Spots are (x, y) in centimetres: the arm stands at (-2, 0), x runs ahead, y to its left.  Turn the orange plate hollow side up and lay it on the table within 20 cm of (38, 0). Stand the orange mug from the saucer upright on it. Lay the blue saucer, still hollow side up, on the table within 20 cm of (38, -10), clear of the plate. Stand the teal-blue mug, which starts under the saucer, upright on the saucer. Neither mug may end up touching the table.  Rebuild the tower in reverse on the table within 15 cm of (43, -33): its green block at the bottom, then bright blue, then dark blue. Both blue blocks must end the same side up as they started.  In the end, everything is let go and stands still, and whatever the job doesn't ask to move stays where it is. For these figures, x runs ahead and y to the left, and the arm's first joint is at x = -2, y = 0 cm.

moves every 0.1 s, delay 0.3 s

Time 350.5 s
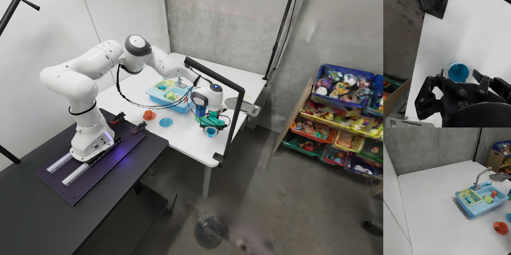C545 R532703442499600501402499521086e429584466

R499500500500500500460
R499500500500500500460
R499500500500500500460
R499500500500500500460
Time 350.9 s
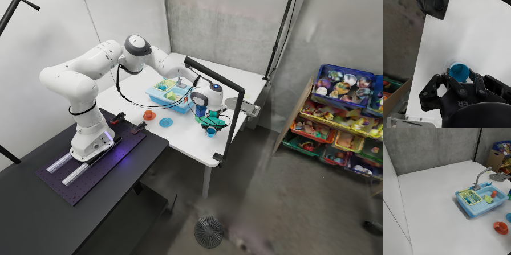C545 R532703441500600500402500521060e429585466

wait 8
R499487500
R499473500500501500490
R486467505501505501490
R471465512502508501490
R459467517503511502490
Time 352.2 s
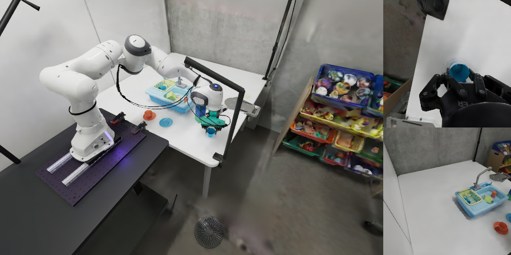C545 R533702441500600499402500520060e428584467

R449475521503512502490
R444483522503512502490
R443489521503512502490
R456492515503510501490
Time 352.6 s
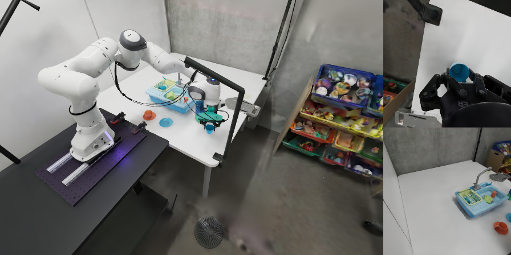C545 R528695443502600498404502527060e422580471

R460493515504510500490
R460493516505511499490
R456493519505512499490
R464494517505510499490
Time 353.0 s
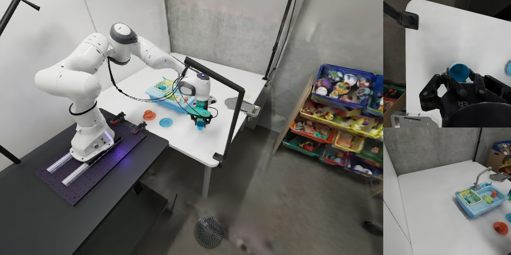C545 R513693448499600496407501537060e410575476

R461495519504510499490
R459496520505511499490
R454497522505512499490
R462497519505509499490
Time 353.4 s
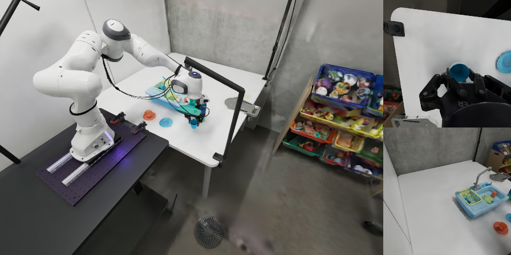C545 R503692452499600496411501546060e401572479

R460497520504509499490
R458497521505511500490
R454497523505512500490
R462497520505510500490
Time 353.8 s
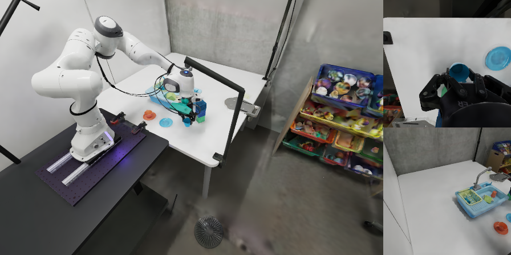C545 R492692456500600496416502554060e391569481

R460496520504510499490
R458497521504511499490
R454497522504512500490
R461497519504509500490
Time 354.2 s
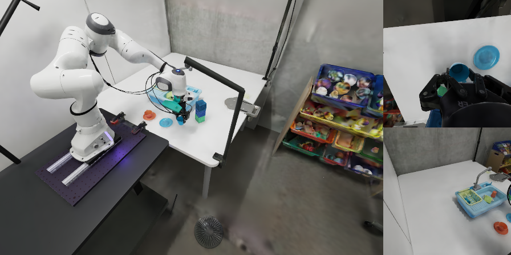C545 R481692460500600496421502561060e382565481

R460499519504509500490
R459501520505510500490
R458502520505511500490
R462502519504510500490
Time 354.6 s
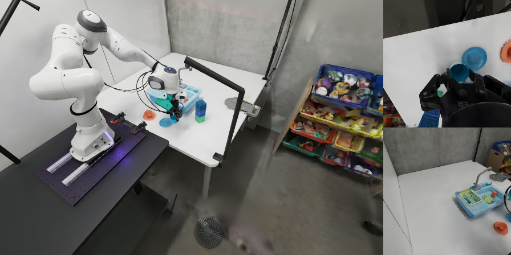C545 R470692465500600496427503568060e372562480

R469506516504508500490
R476509514504507500490
R482511511504506500490
R486511509504505500490
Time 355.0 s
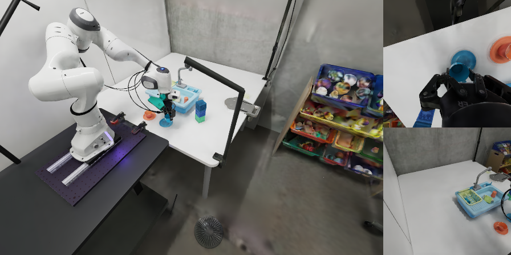C545 R459694469500600497434502575060e365560479

R490507509503503500490
R493507508503502500490
R496507507503502500490
R498509507503501500490
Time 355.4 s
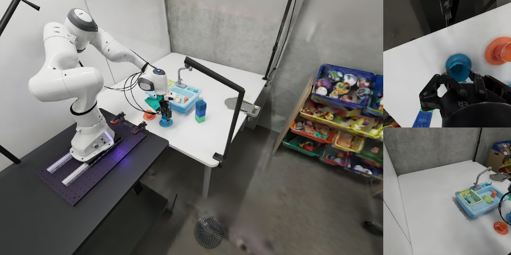C545 R454697470500600498437502578060e362560478

R499510507503501500490
R501512506
R502511506
R504509506
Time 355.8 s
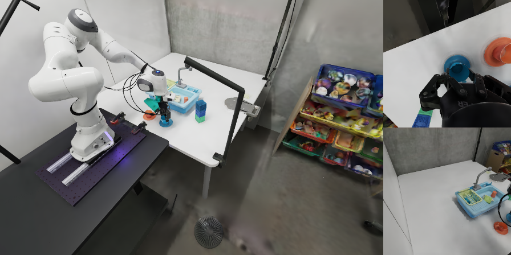C545 R453699471500600498438501578060e362561478

R505507507
R505505508
R505505508
R504504507
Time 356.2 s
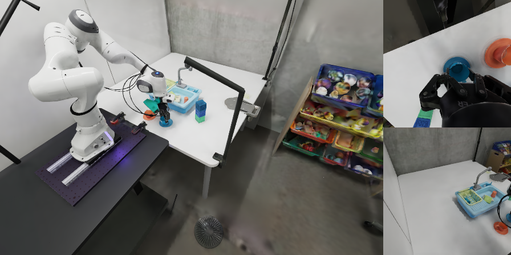C545 R452700470500600498439501579060e362561479

R503502505
R501501503
hold
R498499501
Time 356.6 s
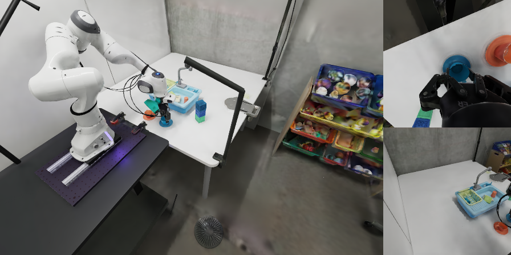C545 R453701472500600499439501579060e364562479

R497498500
R498498500
R498498500
R498498500
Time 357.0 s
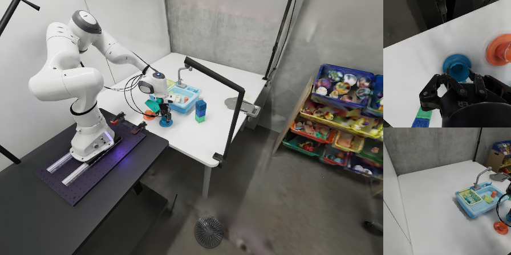C545 R453702472500600500438500579060e365562479

R498498500
R498498500
R498498500
R498498500
R498499499
R498499498
R499499498
R499499498
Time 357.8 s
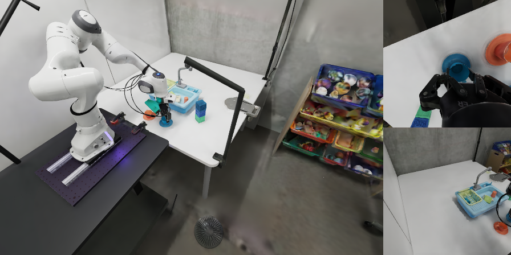C545 R453702473500600501438499579060e365561479

hold
hold
hold
hold
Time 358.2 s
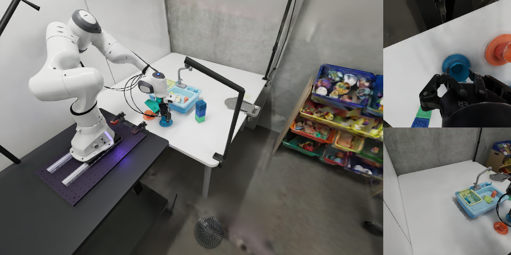C545 R453702472500600501438499579060e365561479

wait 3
R501500500500500500528
R501500500500500500528
R501500500500500500528
R501500500500500500521
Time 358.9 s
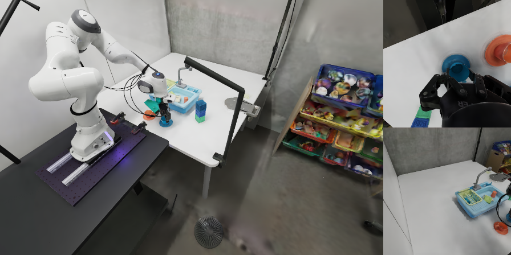C545 R453702472500600501438500579060e365561479

R501500500500500500512
hold
hold
hold
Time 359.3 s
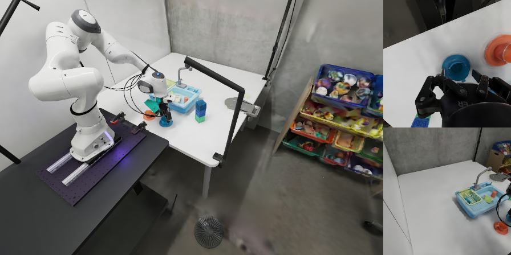C545 R453702472500600501438500579086e365561479

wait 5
R500478500
R500455500
R498435500
R491424502501502502500
R485444503502503504500
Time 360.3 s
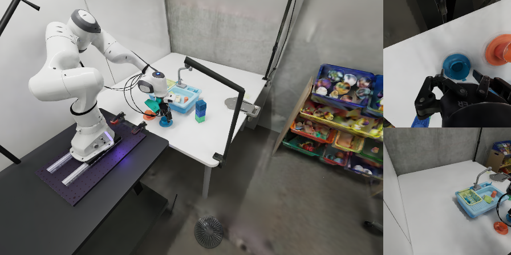C545 R454699472501600500438501578088e364559478

R482468502502503504500
R483489500501503504500
R488498499500503503500
R493500500499502502500
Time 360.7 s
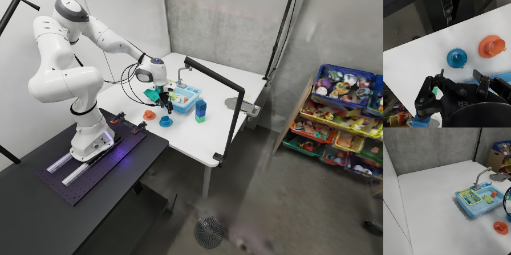C545 R456681472503600500436502577088e360548472

R495500502
R495499503
R497499503
R498499503
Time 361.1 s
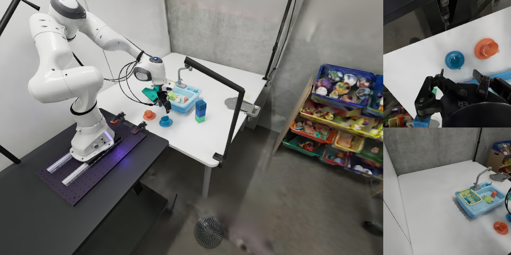C545 R454679471501600501437500578088e359545470

R500499502
R501499501
R502499501
hold
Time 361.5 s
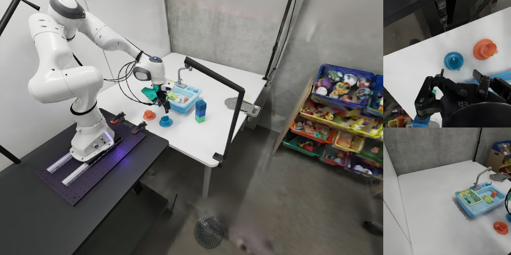C545 R453679472500600500438500579088e358545470

hold
hold
hold
hold
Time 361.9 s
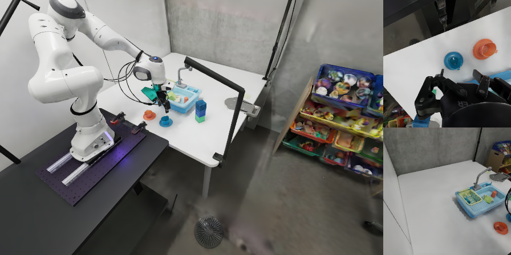C545 R453679472500600500438500579088e358544470

hold
hold
hold
hold
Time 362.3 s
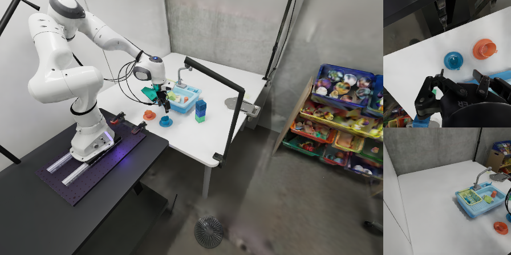C545 R453679472500600500438500579088e358544470

hold
hold
hold
hold
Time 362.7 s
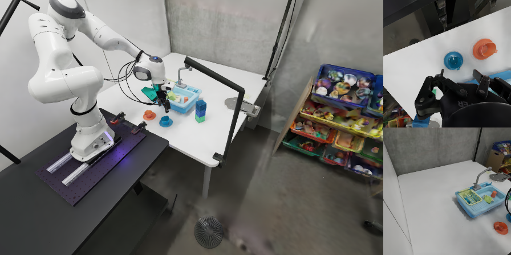C545 R453679472500600500438500579088e358544470

hold
hold
hold
hold
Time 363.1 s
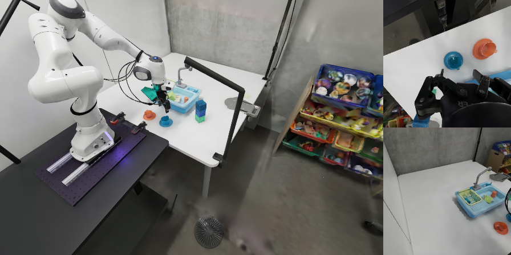C545 R453679472500600500438500579088e359544470

done
